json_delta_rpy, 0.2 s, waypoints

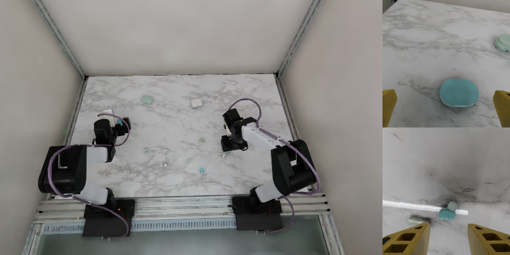R 253 -222 42, 13 1 -99, 15 -99 1, 40. L 387 326 78, 89 11 -45, 16 -99 7, 94. Camera -147 -17 938, 50 -2 -87, -3 -100 1

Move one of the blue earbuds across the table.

{"right": {"position": {"x": 2.8, "y": 0.8, "z": -13.8}, "rotation": {"roll": -0.1, "pitch": -0.5, "yaw": -0.6}, "grip": 0.41}}
